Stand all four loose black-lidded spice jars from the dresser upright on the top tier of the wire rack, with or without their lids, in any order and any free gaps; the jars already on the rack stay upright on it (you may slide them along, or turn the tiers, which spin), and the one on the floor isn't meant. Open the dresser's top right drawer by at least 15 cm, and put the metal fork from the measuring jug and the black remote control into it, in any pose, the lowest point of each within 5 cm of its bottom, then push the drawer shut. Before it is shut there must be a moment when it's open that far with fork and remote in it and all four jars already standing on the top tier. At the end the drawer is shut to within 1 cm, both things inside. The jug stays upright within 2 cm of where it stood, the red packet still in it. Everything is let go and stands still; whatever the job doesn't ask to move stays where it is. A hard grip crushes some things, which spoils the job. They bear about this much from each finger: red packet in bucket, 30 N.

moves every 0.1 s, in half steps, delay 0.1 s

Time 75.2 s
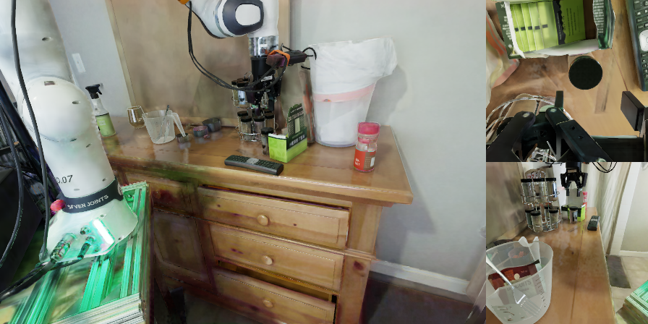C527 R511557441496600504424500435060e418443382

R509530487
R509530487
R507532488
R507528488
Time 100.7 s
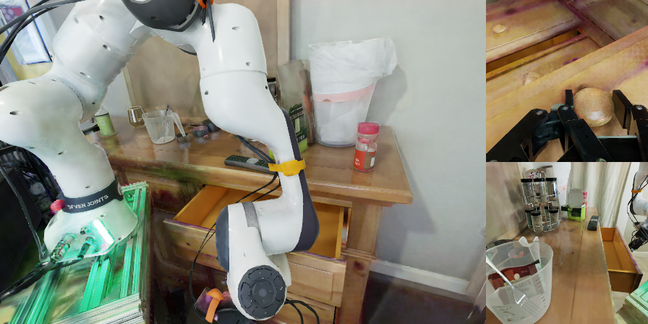C527 R481642362483569570423446534043e472488365

R491500467
R491500467
R491500467
R491500467
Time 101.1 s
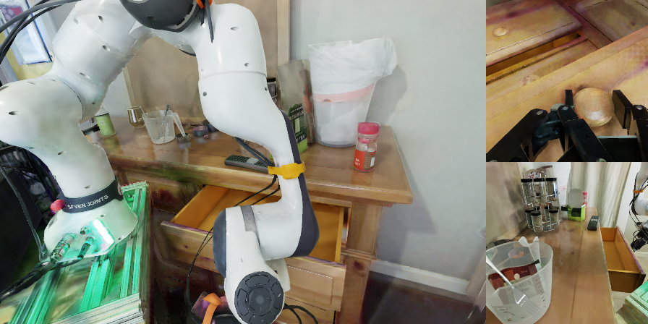C527 R480642359483569570423446534043e472488363

R493500473
R496500478
R498500484
R498500486
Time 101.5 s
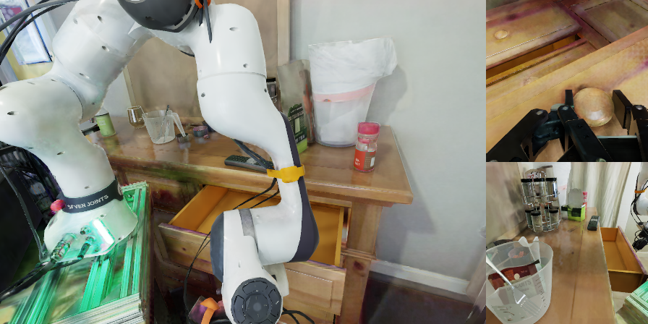C527 R479642357483569570424446534043e472488362

R499500488
R499500488
R499500488
R499500488
R499500488499500496527
R499500488499500496527
R499500488499500496527
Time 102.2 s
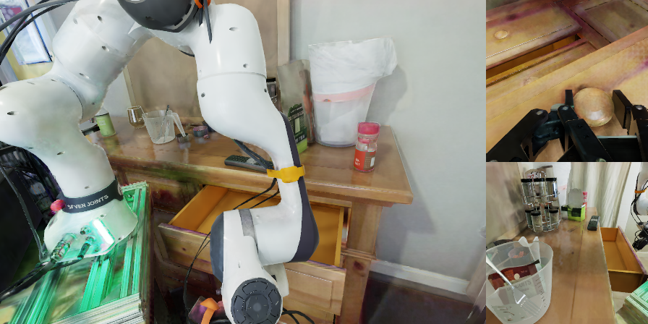C527 R479642357483569570424446534043e472488362

R500498492501500496520
R501496502503500497510
R502496508
R501496510
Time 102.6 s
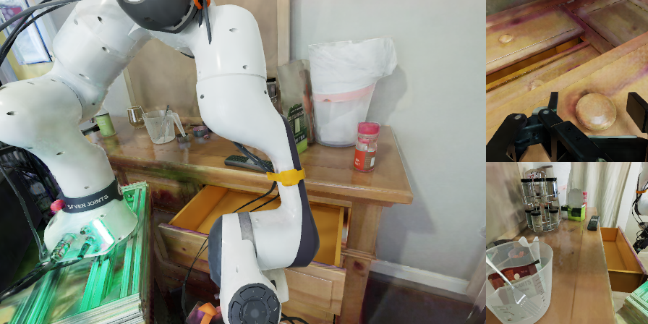C527 R479642354483570569424446536070e473489361

R501496510
R501496510
R501496510
R502496508
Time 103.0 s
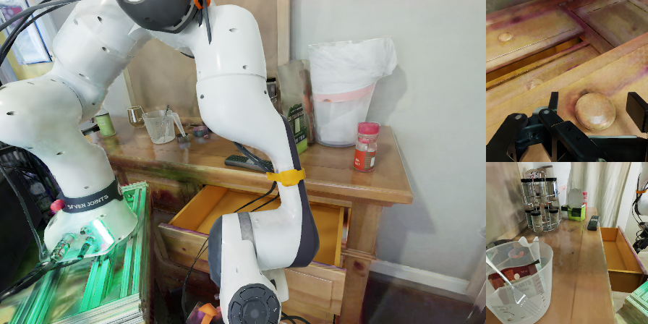C527 R479642355483570570423447535070e473489361

R502496506
R501498504
R505476480
R510456458
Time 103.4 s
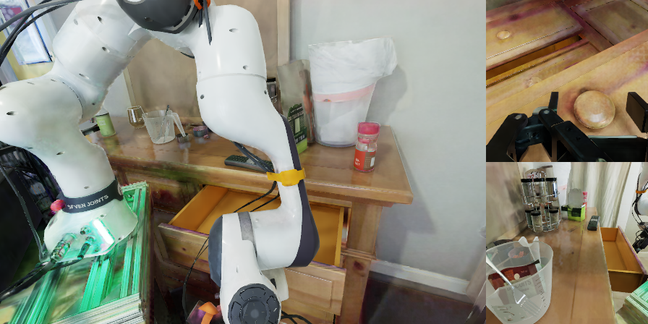C527 R479642355483569570423446535070e472488361

R512416449497506503500
R513382445492512508500
R507350465488524516500
R501330487485530522500
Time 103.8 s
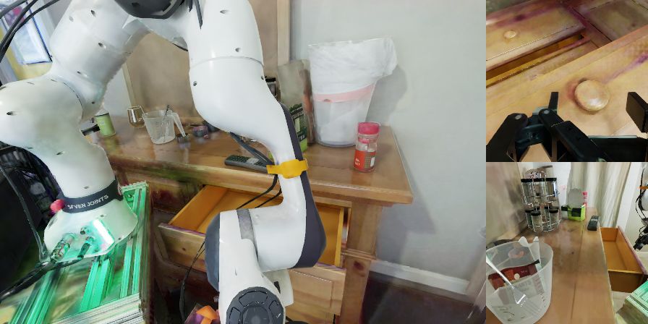C527 R481634348486570570425447538070e469483361

R496326524484536527500
R495328551483538529500
R493356570481540530500
R495384576479540530500
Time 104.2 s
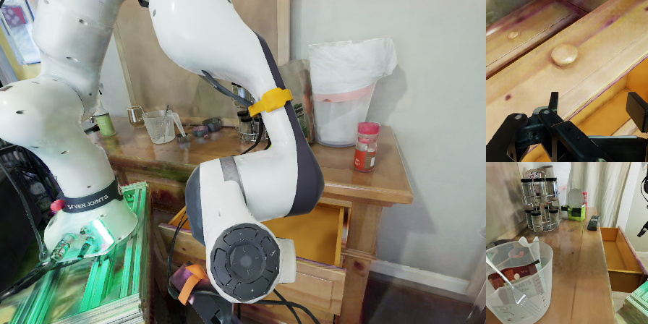C527 R484612348489573567439442554070e457465365

R494412580477542529500
R495426582475544529500
R497434583475544529500
R500438587477542529500
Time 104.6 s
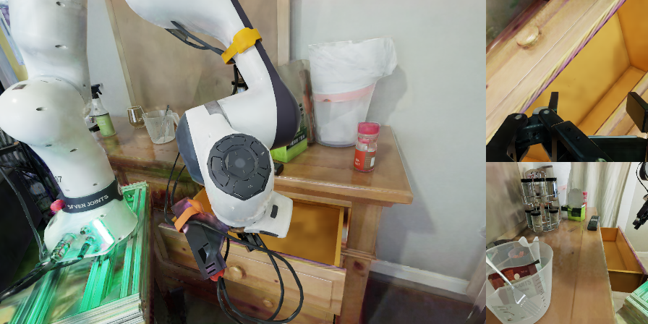C527 R485600358491577563458440568070e442452369

R499450566482532519500
R500452564484534519500
R502452564482536519500
R501460549484530517500
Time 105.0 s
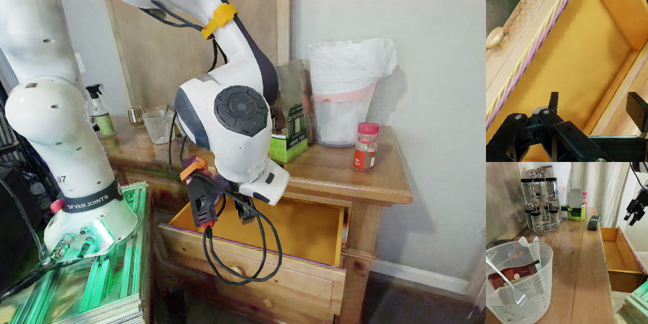C527 R487592371491582557480443580070e426445368

R505458561482532517500
R509456568480534518500
R506464556483528515500
R508460564481530515505
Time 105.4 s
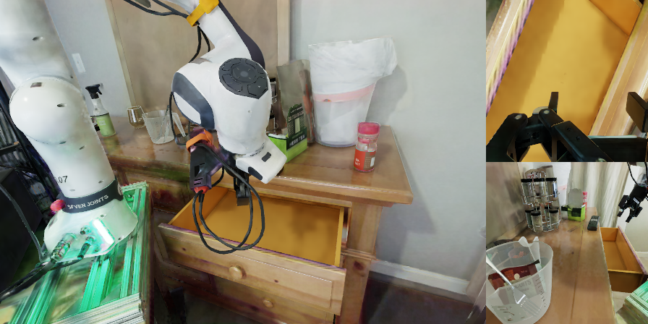C527 R488587380491585552498447585070e417442365

R509458568480534518505
R508464554483530515500
R510462562481532515500
R510460563480536518500
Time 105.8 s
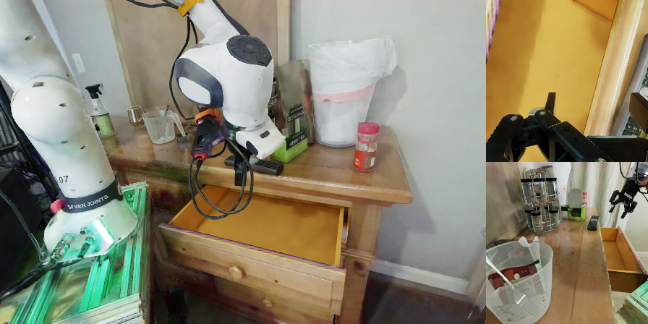C527 R489581389489587548515454587075e411441364

R509468551483530513500
R516464560481532515500
R519460563480534518500
R518468551481528515500
